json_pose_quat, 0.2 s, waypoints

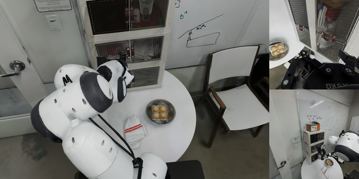R 666 -10 483, 69 -30 -66, 69 -1 72, 87. Camera -118 18 1389, 56 -5 -83, -9 -100 0
{"arm": {"position": [0.666, -0.010, 0.483], "rotation": [0.370, 0.690, 0.596, 0.177], "gripper": 0.087}}

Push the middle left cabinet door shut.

{"arm": {"position": [0.669, -0.011, 0.482], "rotation": [0.372, 0.690, 0.595, 0.175]}}
